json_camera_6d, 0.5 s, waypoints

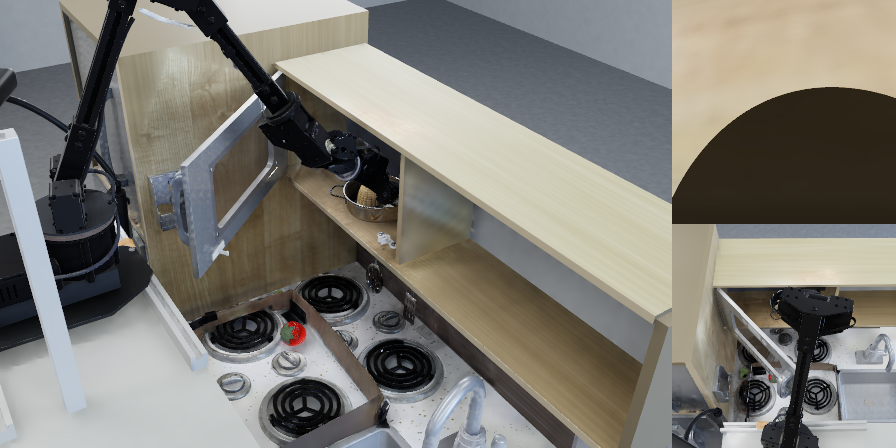R 69 -51 1015, 58 23 78, 54 61 -58, 36. Camera 810, 0 -84 -54
{"arm": {"position": [0.069, -0.051, 1.015], "rotation": [0.610, -0.759, -0.228, 0.541, 0.609, -0.580], "gripper": 0.036}}

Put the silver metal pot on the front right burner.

{"arm": {"position": [0.081, -0.029, 1.039], "rotation": [0.607, -0.760, -0.232, 0.539, 0.608, -0.582], "gripper": 0.034}}
